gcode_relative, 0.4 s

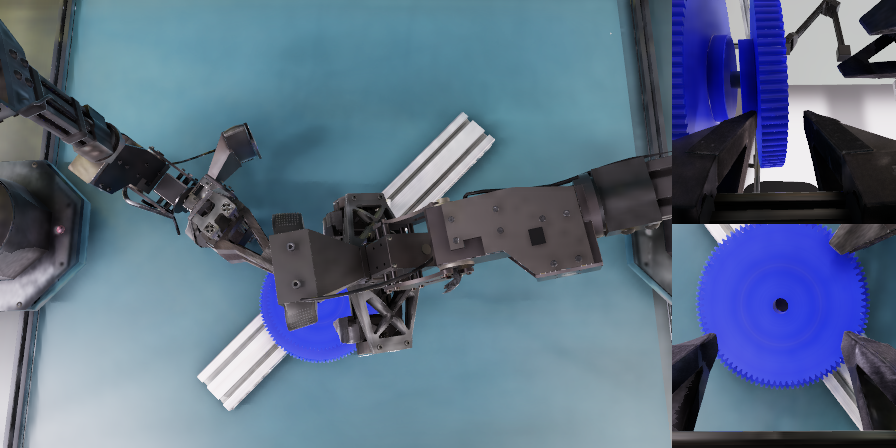R -86 17 157, -8 45 -89, 99 16 -1, 69. L -51 90 94, -58 -82 0, 0 0 100, 24. Camera -164 0 787, 23 3 -97, 1 -100 -3

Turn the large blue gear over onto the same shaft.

T1 G91 G1 X0.0 Y0.0 Z0.0 A0.0 B0.0 C0.0 S70.2
T2 G91 G1 X5.7 Y8.8 Z-4.2 A0.0 B0.0 C0.0 S24.4
